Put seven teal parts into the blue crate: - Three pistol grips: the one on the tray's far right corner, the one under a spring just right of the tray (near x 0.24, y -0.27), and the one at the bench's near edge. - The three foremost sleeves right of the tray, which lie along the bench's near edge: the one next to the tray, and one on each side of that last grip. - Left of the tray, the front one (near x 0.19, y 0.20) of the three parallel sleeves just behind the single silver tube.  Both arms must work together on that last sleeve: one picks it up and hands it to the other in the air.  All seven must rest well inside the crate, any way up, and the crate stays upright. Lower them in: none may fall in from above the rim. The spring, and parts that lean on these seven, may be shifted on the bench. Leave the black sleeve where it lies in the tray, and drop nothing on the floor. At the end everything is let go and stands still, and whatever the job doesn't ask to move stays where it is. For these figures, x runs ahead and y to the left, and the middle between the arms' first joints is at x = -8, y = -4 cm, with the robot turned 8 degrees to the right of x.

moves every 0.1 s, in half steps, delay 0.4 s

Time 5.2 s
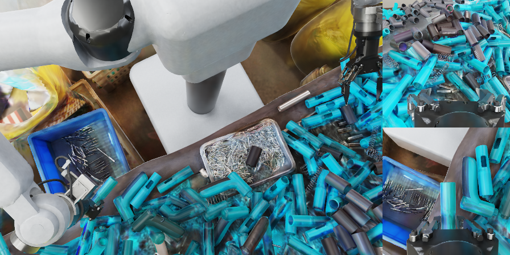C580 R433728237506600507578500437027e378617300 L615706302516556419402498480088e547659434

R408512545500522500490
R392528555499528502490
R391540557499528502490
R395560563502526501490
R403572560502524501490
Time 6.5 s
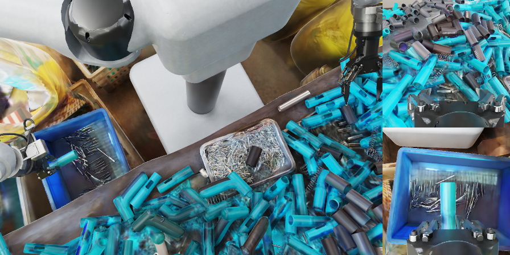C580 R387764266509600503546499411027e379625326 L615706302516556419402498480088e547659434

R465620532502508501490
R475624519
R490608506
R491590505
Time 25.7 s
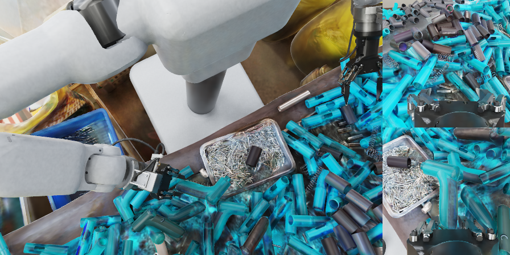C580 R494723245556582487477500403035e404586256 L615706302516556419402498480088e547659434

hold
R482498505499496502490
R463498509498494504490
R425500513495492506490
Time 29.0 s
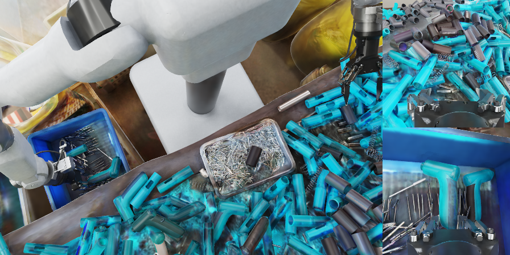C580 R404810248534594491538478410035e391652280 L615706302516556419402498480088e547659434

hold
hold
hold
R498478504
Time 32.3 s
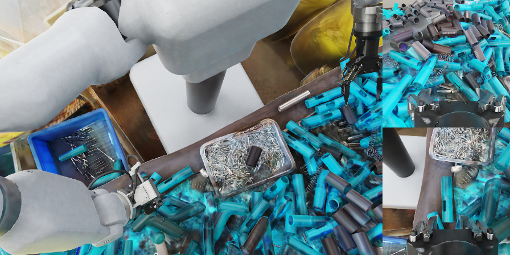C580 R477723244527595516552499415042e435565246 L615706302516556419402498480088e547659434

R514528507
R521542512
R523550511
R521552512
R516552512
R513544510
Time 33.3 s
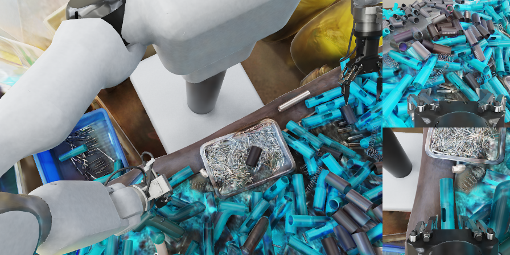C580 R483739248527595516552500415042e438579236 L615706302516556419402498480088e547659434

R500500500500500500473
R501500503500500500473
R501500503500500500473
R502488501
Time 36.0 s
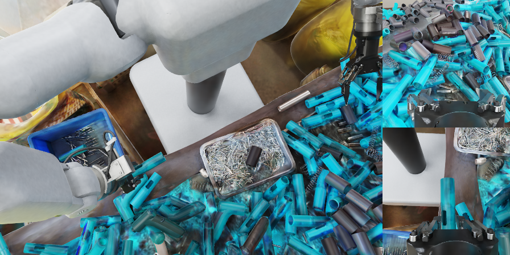C580 R457724259527595515550500413027e425564253 L615706302516556419402498480088e547659434

R398570542502506501490
R403584540499506502490
R417596536499506502490
R425604533
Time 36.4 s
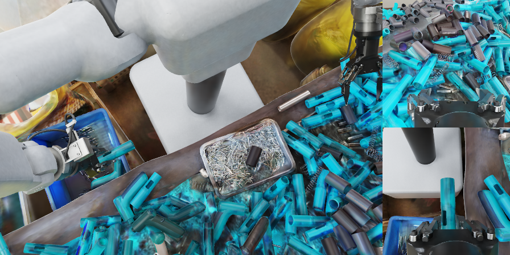C580 R435731269529595514546500411027e416570256 L615706302516556419402498480088e547659434

R437612525499504502490
R446618521
R448618522499504502490
R447618519
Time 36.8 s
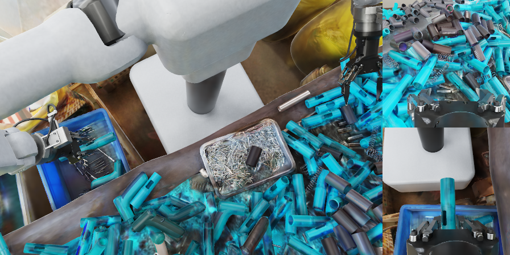C580 R417753278529595514542500409027e400592259 L615706302516556419402498480088e547659434

R449620520499504502490
R452620517
R465620503
R476622495
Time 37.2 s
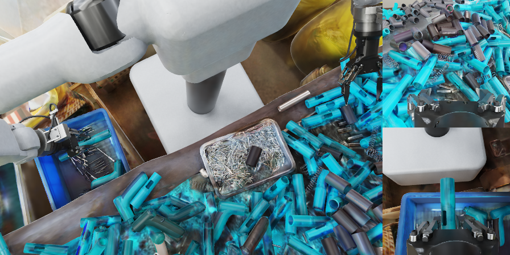C580 R409774284529595513541500409027e390612268 L615706302516556419402498480088e547659434

R486604487
R487586490e515590553
R488564488e513568542
R493550492
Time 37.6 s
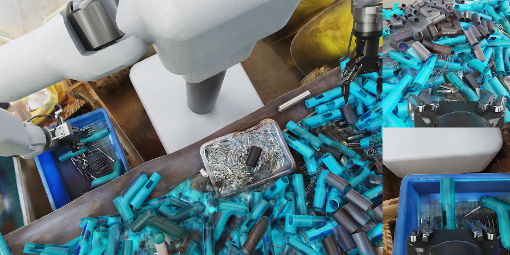C580 R404799287530595513540501408027e385636281 L615706302516556419402498480088e547659434

R490528493499502502515
R495512496499502502515
R495504497499500502513
hold
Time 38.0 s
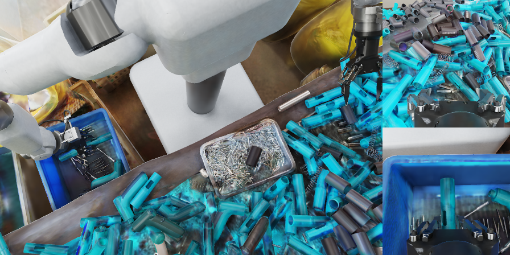C580 R403813287529595513540500408027e387651290 L615706302516556419402498480088e547659434

hold
hold
hold
R500480500
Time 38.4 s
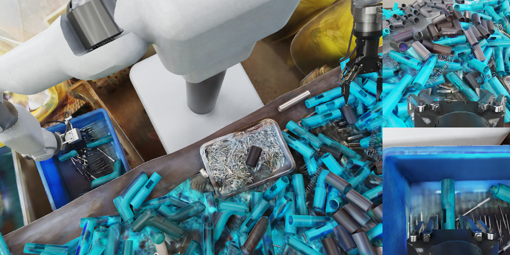C580 R402814286528595512539500408041e388653291 L615706302516556419402498480088e547659434

R500460500
R500426500
R505402504
R511382501
R522374500501496498500
R536374490500492500500
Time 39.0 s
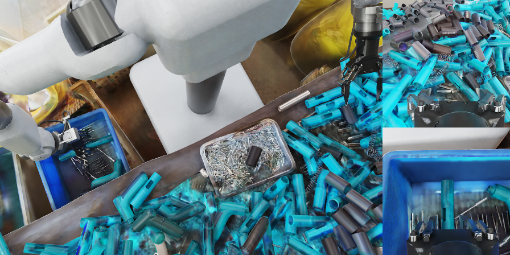C580 R402807285528595511539500408041e386644286 L615706302516556419402498480088e547659434

R544378487502490501500
R547380485502490501500
R543380483502490501500
R544382481502488501500e597392413
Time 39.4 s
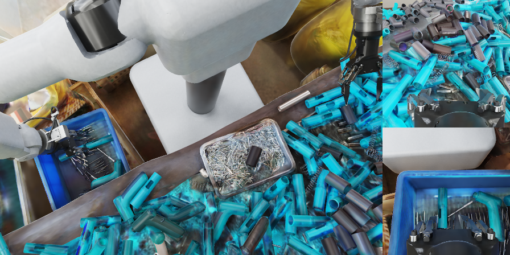C580 R404779281526596511542499409041e389616270 L615706302516556419402498480088e547659434

R546382478499488502500e607394424
R555388473501486503500
R561394469501486503500
R575408454496484503500
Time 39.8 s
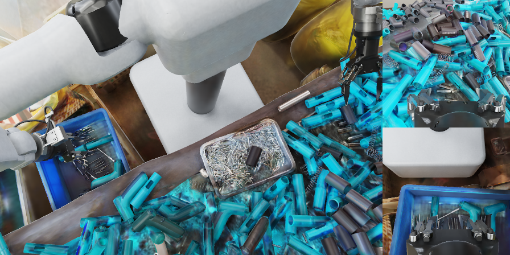C580 R411757275524596512548498412041e402595256 L615706302516556419402498480088e547659434

R583418451497484505500
R594434441496480505500
R600448434496478503500
R605468433496478505500
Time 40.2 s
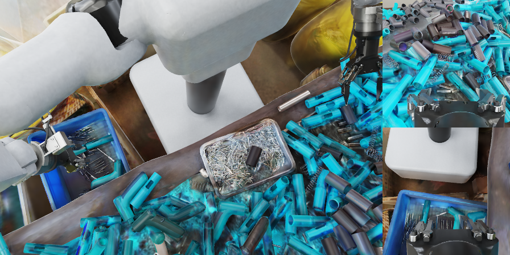C580 R423735267520597513558499418041e423574247 L615706302516556419402498480088e547659434

R608480427496476505500
R601492437496478503500
R590498436496480505500e535500488
R565500456497484505500e522504491
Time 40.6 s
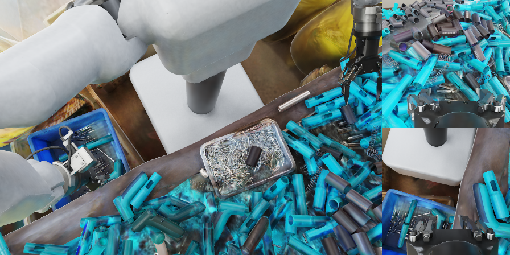C580 R442724252514598512569499428041e439561248 L615706302516556419402498480088e547659434

R549500466497490501500
R520502485
R504500495
hold
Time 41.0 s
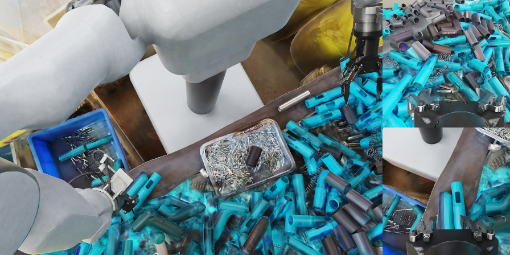C580 R460723241509599511579500438041e447559246 L615706302516556419402498480088e547659434

hold
R507506512
R515512525
R531522546
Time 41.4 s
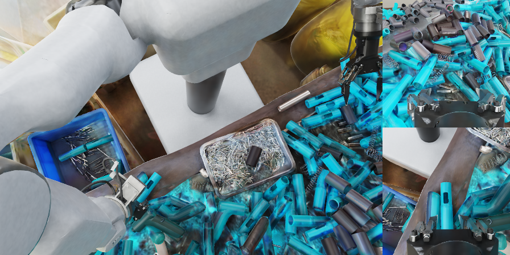C580 R463723239509599511580499440041e449560245 L615706302516556419402498480088e547659434

R540528556
R536534555
R529538547
R519544531e496550467
R510550520e489556466
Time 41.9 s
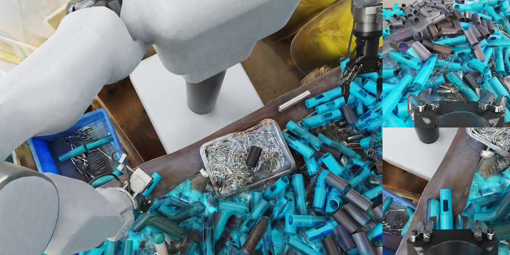C580 R468727245509599510579499439041e450563242 L615706302516556419402498480088e547659434

R505544509
R505536504
R504520502500498500460
R500508500500498500460
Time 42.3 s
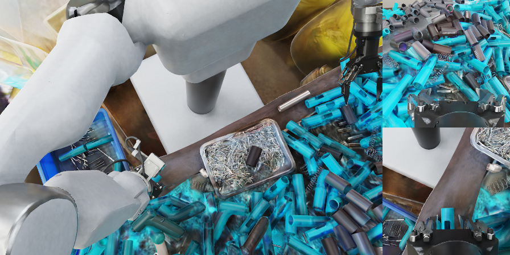C580 R472736251509599511580500439041e452571237 L615706302516556419402498480088e547659434

R500502500500500500471
R501502498500500500473
R501500498500500500473
R501500498500500500473
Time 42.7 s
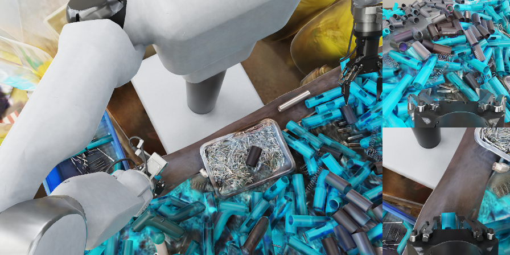C580 R473740252509599511580500440027e452576234 L615706302516556419402498480088e547659434

R500482500
R500464500
R497438507
R491422514e468424558
R493434514e468436553
R496452514
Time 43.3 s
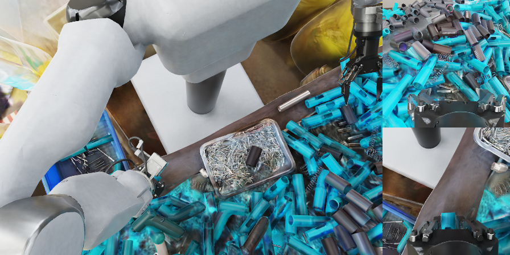C580 R473735252508599511580500440027e450571238 L615706302516556419402498480088e547659434

R496476509
R498492504
hold
hold
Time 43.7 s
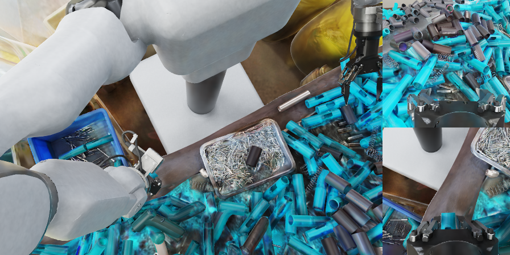C580 R471724254509599511580500440027e447562244 L615706302516556419402498480088e547659434

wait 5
R479500503500504500490
R456500508501508498490
R422502514501514498490
R397500517501518498490
R379504522504522497490
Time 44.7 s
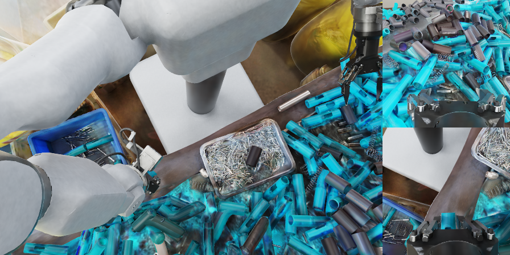C580 R469723254508599511580500439027e445559247 L615706302516556419402498480088e547659434

R370508518504524497490e438506524
R366522516501524498490e431524514
R369536515501524498490
R379558518503522499490
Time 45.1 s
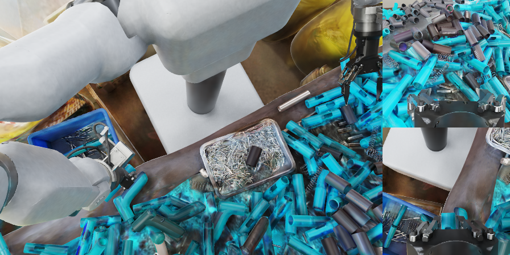C580 R450723259512599512573499431027e436559251 L615706302516556419402498480088e547659434

R382574515501520498490
R399592516501520498490
R408606516502518501490
R430616511501514498490
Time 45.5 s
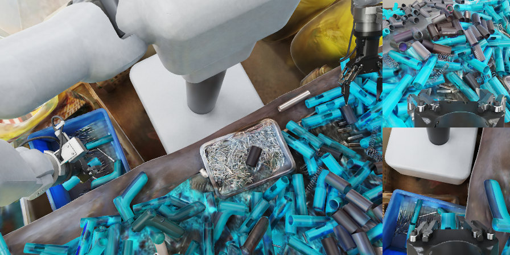C580 R425730263516598511560499420027e422568252 L615706302516556419402498480088e547659434

R441622507501512498490
R448626506500512500490
R449626505500512500490
R452628504500512500490
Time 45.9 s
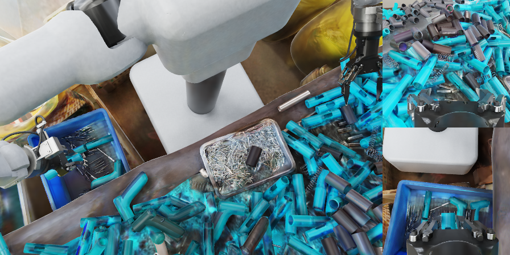C580 R408751267520597511550500413027e405589255 L615706302516556419402498480088e547659434

R451628501497512501490
R463628494497510501490
R474628490497506501490
R486610482496504500490
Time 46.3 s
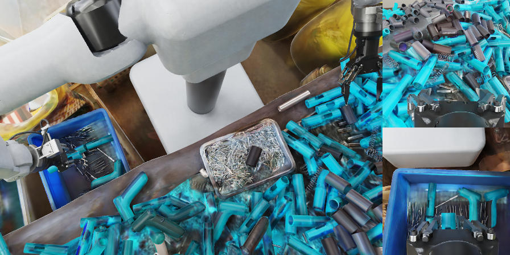C580 R399778271522597512543501410027e390615269 L615706302516556419402498480088e547659434

R489592486e521608554
R488568488e522582537
R491554491
R490530493499502502515
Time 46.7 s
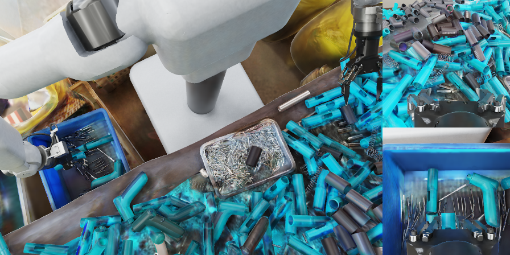C580 R396803272524597511540500408027e386641285 L615706302516556419402498480088e547659434

R495514497499502502515
R496504500499502502513
hold
hold
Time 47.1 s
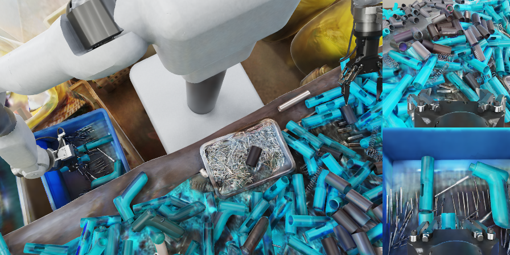C580 R395814270523597510539500408028e389655291 L615706302516556419402498480088e547659434

hold
hold
hold
R500478500
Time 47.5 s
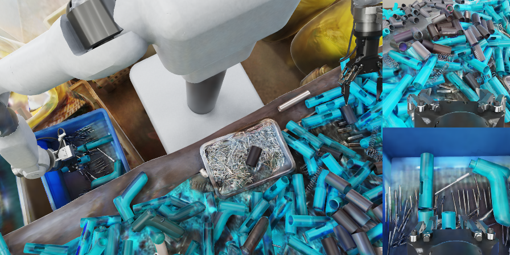C580 R394815271522597509539500408041e389654291 L615706302516556419402498480088e547659434

R501456498
R497420496
R504396500
R511378501503494499500
R521370501503492499500
R531370495500490500500
R537372497502488501500
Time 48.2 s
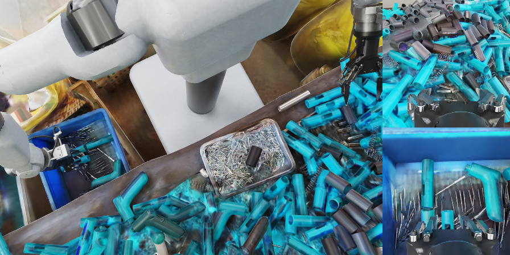C580 R393800269522597508538499407041e386639284 L615706302516556419402498480088e547659434

R538372500504488502500
R533372496504488502500
R537374491502488501500e619394413
R542376482501488503500e622396434
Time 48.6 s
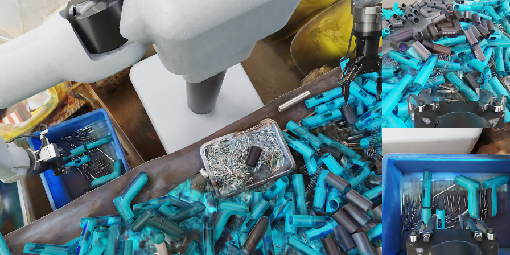C580 R397773265521597508543498410041e393610265 L615706302516556419402498480088e547659434

R555386477503484504500
R567394466499484502500
R585412452497482501500
R595426445498480504500
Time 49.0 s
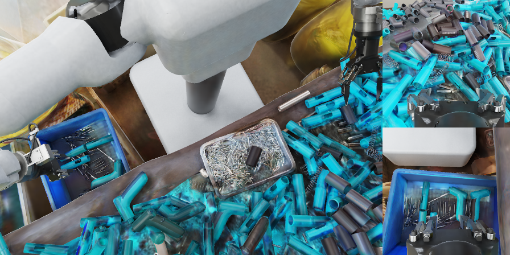C580 R404746261518598510551499414041e414586247 L615706302516556419402498480088e547659434

R608448436496476503506
R612466431496476503506
R605484437498478504506
R598494438496478503500e545486499
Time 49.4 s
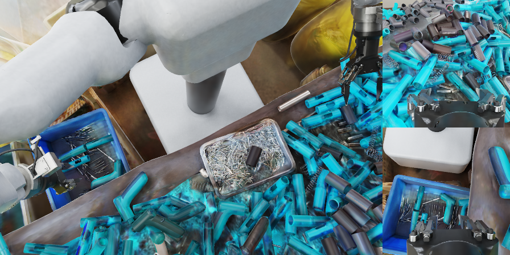C580 R420728251514598511562500421041e435569244 L615706302516556419402498480088e547659434

R572498455499484502500e522494500
R550498464497488501500
R523498480497494501500
R507500494
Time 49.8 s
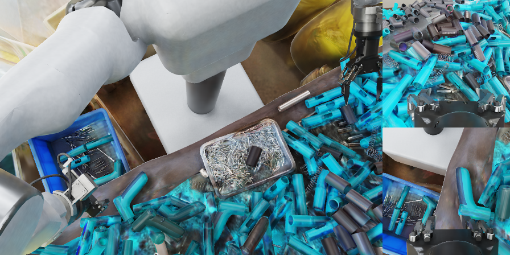C580 R443723237510599511574500433048e450561244 L615706302516556419402498480088e547659434

hold
hold
hold
hold
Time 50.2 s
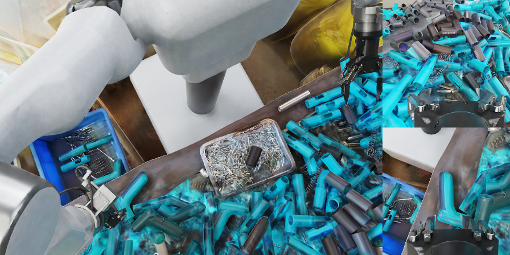C580 R448723234510599510576499435048e453561244 L615706302516556419402498480088e547659434

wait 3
R506506507
R512514517
R525524532
R531532541
R529538538
R521542530
R511544519e481542475
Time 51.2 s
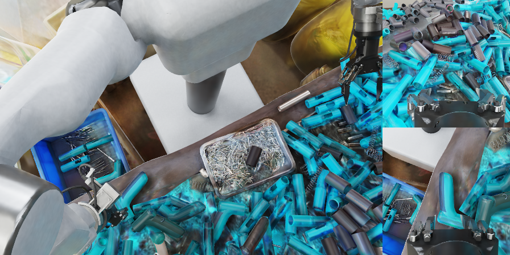C580 R450726236508599509577500436048e453563242 L615706302516556419402498480088e547659434

R507546512e478544476
R504540506
R505532504
R504516502500500500460
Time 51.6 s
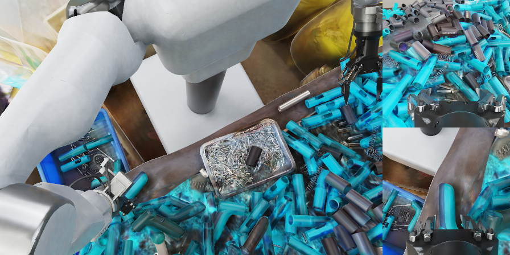C580 R454734241509599510576500436048e453569238 L615706302516556419402498480088e547659434

R502504501501500498460
R500500500501500498463
R500500500500500500464
R500500500500500500464
